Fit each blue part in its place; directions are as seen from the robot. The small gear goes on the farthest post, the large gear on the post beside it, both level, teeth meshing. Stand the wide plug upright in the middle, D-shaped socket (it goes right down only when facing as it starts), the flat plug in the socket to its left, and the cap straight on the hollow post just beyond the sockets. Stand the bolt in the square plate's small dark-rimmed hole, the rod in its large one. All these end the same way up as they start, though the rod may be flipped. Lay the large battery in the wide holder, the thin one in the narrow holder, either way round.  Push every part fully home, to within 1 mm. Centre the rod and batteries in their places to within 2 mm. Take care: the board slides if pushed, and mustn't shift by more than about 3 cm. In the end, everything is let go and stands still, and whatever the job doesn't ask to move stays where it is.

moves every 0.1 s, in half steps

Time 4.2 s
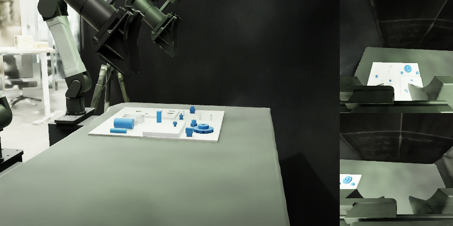C513 R481528449575565487484499401073 L503530572573568487483498401074

L506516511500500500460
L511530525502500502460
L512558539503500507466
L509588551503502513488
L503598544504504519506
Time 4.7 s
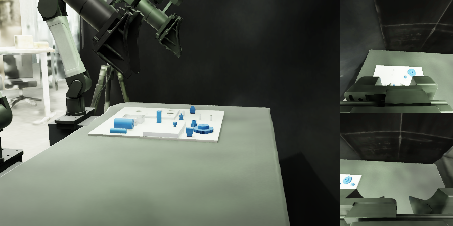C513 R481528449575565487484499401073 L507530577577563488485499401026

L503606542504506521500
L507606542504506519500
L506610548504506519500
L504616550502506521500
L504616550502506521500
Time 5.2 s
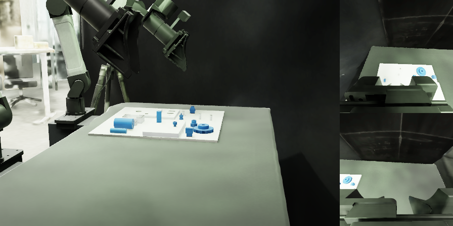C513 R481528449575565487484499401073 L512543587574566490486501401026

L502614547502506521500
L500612547502508521500
L498612547500506518500
L497608544500506518500
L486590526498506518500
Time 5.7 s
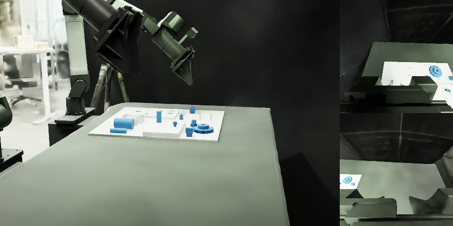C513 R481528449575565487484499401073 L518558599571570491485503401026

L484582519498506518500
L484576517499506514500
L486578519499504514500
L480576516497502516500
L477572511497502516500
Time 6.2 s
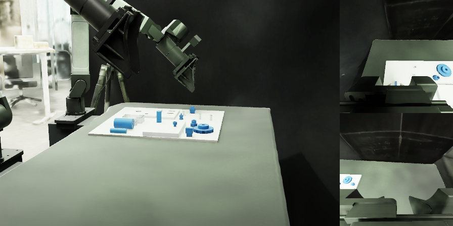C513 R481528449575565487484499401073 L520564603570571491483504401026

L476564507497502516500
L475564503497502516500
L475564501495502515500
L475566503495502513500
L471568502495500515500
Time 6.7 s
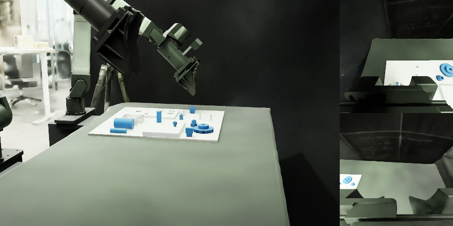C513 R481528449575565487484499401073 L521567604570571491483504402026

L469564500497500516500
L470558498497500516500
L472552498497500514500
L471550500497500514500
L472552498497500514500
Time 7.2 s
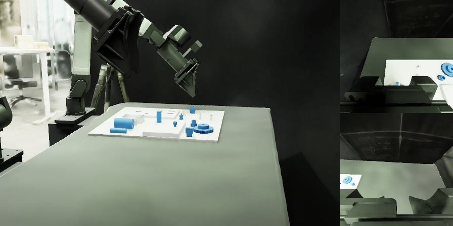C513 R481528449575565487484499401073 L521569604569571490483504402026

L472552498497500516500
L476542499495500513500
L485522501496500507500
L492508500
L494504499
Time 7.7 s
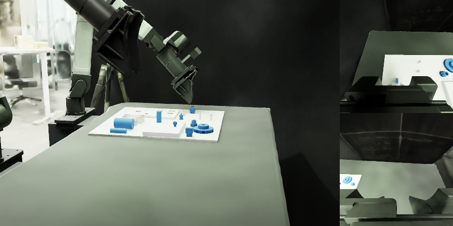C513 R481528449575565487484499401073 L518574604565575490483501401026

L495502497
hold
hold
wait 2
L511508498503498497500
L522514494503498495500
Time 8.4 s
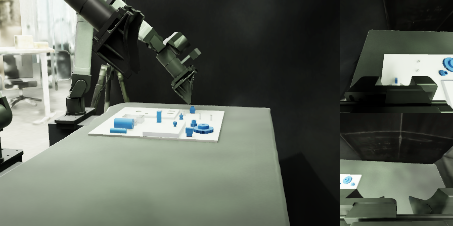C513 R481528449575565487484499401073 L518575604566575489482501402026

L526516493504498493500
L517514496
L508514491500496500500
L506514491500498502500
L504518491499498504500
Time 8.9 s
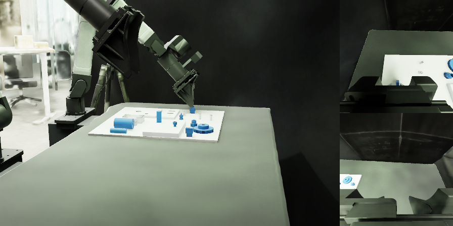C513 R481528449575565487484499401073 L519578605567574490483501401026

L506514491
L506512491
L506512491502498502500
L506510491
L506508491
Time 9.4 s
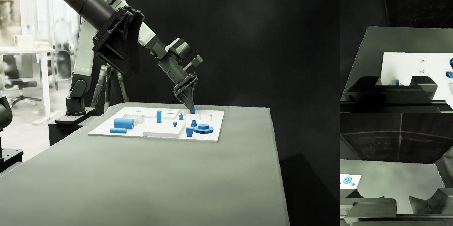C513 R481528449575565487484499401073 L518581605565576489483500401026

L508502490
L508500490
L508500490
L508500491
L508500493
L504498499
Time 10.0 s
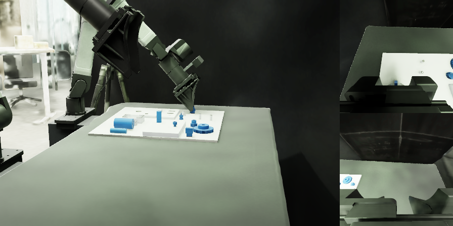C513 R481528449575565487484499401073 L519582603564576490484501401026

hold
hold
hold
hold
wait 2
L502498498500500500475
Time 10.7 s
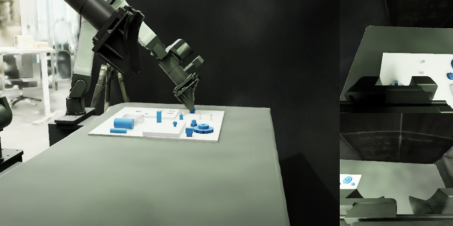C513 R481528449575565487484499401073 L519582604564576491484501401018

L502498498500500500475
L502498500500500500490
L502498500500500500493
L502498500500500500493
L502498502500500500493
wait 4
L504490501500500498493
L506482501501500494493
L507470504502500492493
L509460504503500488493
L507434504503500488493
L505412503502500490493
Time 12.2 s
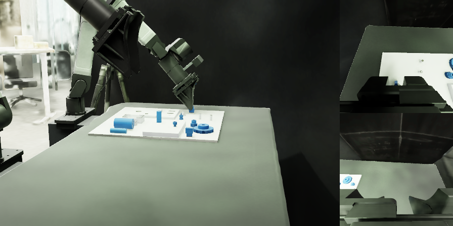C513 R481528449575565487484499401073 L518580603563577490484500401007

L481396504503502488493
L458390505503502486493
L438432501502504490493
L436478503502504492493
L428524501
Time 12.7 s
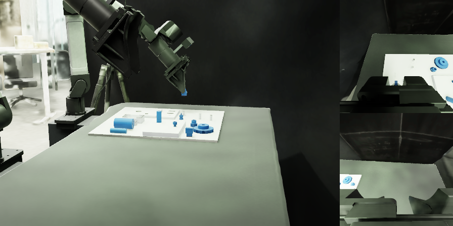C513 R481528449575565487484499401073 L510567603566574491484502401007

L443532498497504503493
L461522500
L473514502501504496493
L469516500
L475514501
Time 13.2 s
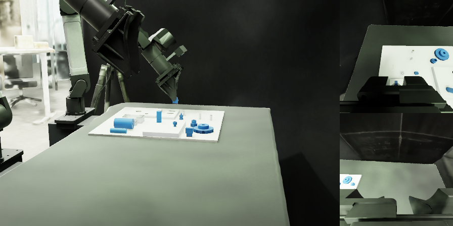C513 R481528449575565487484499401073 L503573602563577489483501402007

L481512502
L487510503501502494493
L487514503
L487512501
L487514501
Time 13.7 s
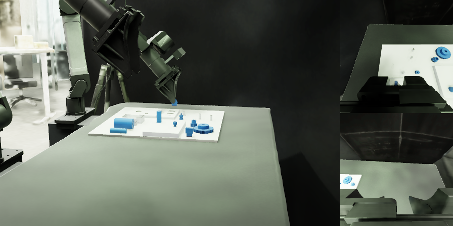C513 R481528449575565487484499401073 L503574602565575490482502402007

L487518501
L485520501
L484518501
L485516501
L485514501
L484514501
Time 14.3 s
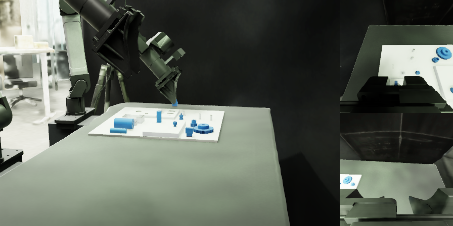C513 R481528449575565487484499401073 L503575602566575490482502402007

L484514501
L488512499
L496502501
hold
hold
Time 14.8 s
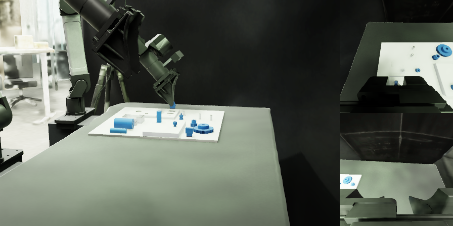C513 R481528449575565487484499401073 L501577602565575489482501402007

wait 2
L496504499500502502493
L492508500501504504493
L492512498501504506493
L490516498500504508493
L490522498498502510493
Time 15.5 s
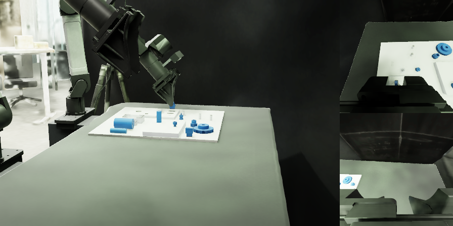C513 R481528449575565487484499401073 L501577603565576488480502402007

L491524496498502510493
L493520496498500508493
L492514498499500506493
L494512499499500506493
L494512499
L495510497
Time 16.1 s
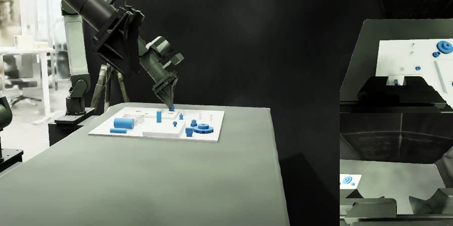C513 R481528449575565487484499401073 L500579602563577488479501402007

L494510499
L488518497496498507493
L484526497496496511493
L482528496496496511493
L484532497496496511493
L484536497494494511493
L488532497494494509493
L492528500496494507493
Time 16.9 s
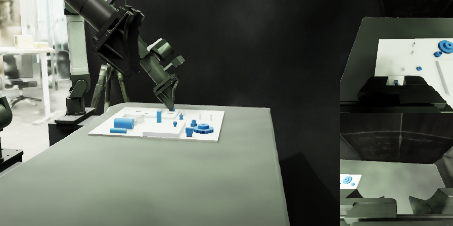C513 R481528449575565487484499401073 L501581602562577487479500402007

L492516500497496503493
L492514500499496504493
L496508501500496502493
L502502502500496500493
L500502500
L500502502
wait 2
L502500502500496498523
L502498502500496498523
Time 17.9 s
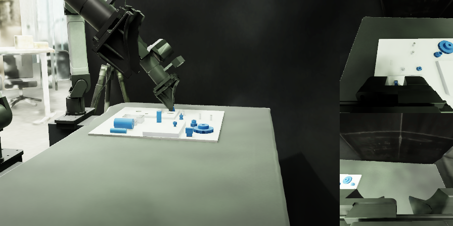C513 R481528449575565487484499401073 L501581602562577486479499402019

L503492503501496496519
L505484505503496495500
L509470508504496489500
L512456509505496485500
L514440509509496479500
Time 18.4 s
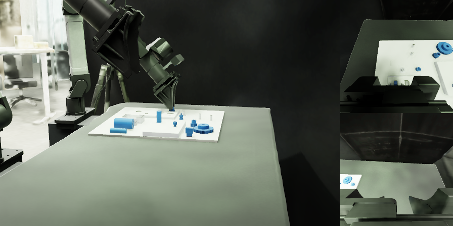C513 R481528449575565487484499401073 L501580602564576486479500402029

L516434510509496477500
L515448487506494483500
L513466466502492490500
L513480439499488496500
L513486423497486497500
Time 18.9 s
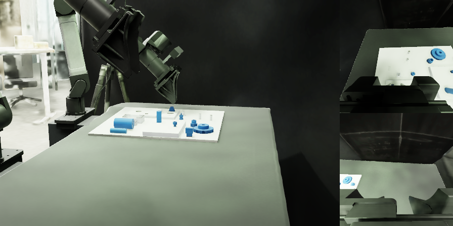C513 R481528449575565487484499401073 L504573596569572489480504402029

L513486429495482497500
L512486443495480495500
L512488455497480495500
L508490461497482495500
L507490469497484495500
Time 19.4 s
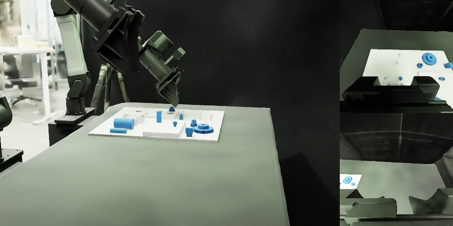C513 R481528449575565487484499401073 L505573585569572491485501401029

L507492475497486495500
L507494479498488498500
L506500483498492498500
L505504487498494498500
L504510489498494498500
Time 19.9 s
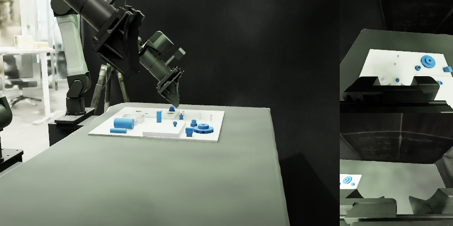C513 R481528449575565487484499401073 L506574582570571493490501401029

L503516486
L501514488
L500506490
L502500492
L504498491
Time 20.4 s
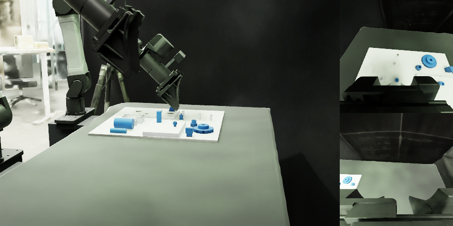C513 R481528449575565487484499401073 L506576581570571494491500400029

L504498491
L502498490
L501500494
hold
hold
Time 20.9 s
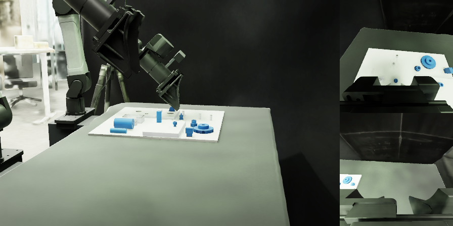C513 R481528449575565487484499401073 L506575580571570494492500400029

hold
hold
L513510499501500496500
L525516499
L523522499501500496500
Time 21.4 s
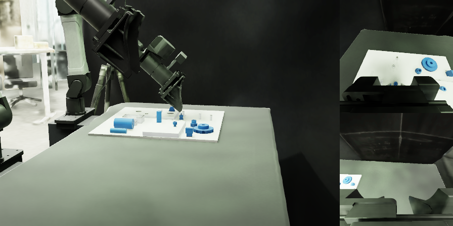C513 R481528449575565487484499401073 L509577580573569495492501400029

L514514501
L506510501500500500500
L500514502499500504500
L498518502501500506500
L498514502
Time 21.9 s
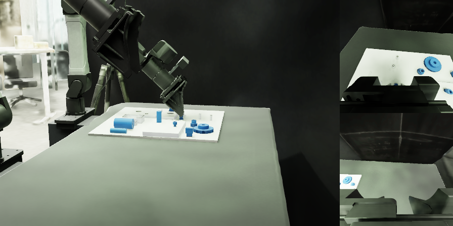C513 R481528449575565487484499401073 L510581580571570495492501400029

L498512502501500504500
L498512502501500504500
L498514502
L498508500
hold
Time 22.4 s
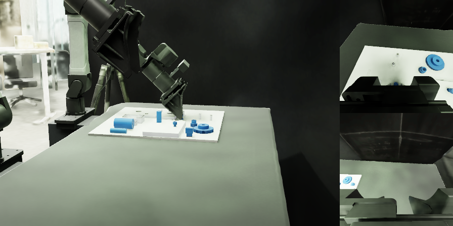C513 R481528449575565487484499401073 L509583580570572495492501400029

hold
hold
hold
L502498500500500502471
L502500500500500502471
L502498500500500500486
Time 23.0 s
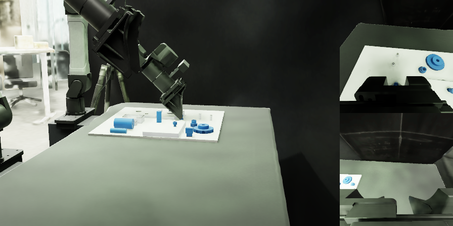C513 R481528449575565487484499401073 L509583580570572495492501400011

L502498500500502500489
L502498500500500500489
L502498500500500500489
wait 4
L504490499498500498490
L506482499499502496490
L510470500498500491490
L512460501499500487490
L514436501499500487490
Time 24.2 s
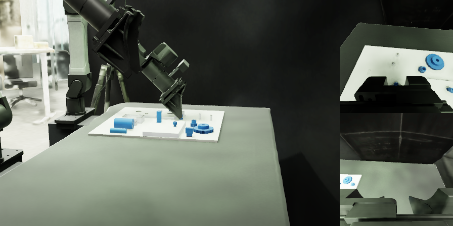C513 R481528449575565487484499401073 L508583580569572496492501400011

L514416501499500487490
L522408519499494485490
L531408537499488484490
L526436559499482487490
L522458568500480490490
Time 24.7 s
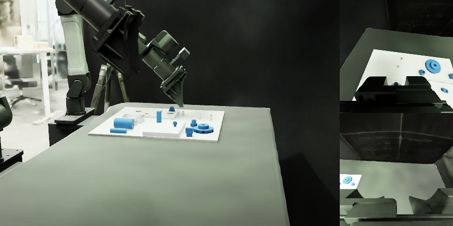C513 R481528449575565487484499401073 L509573585569572500498501400011

L517470563500482492490
L516474540500490492490
L516484532500492492490
L515492526499494494490
L515498526499494494490
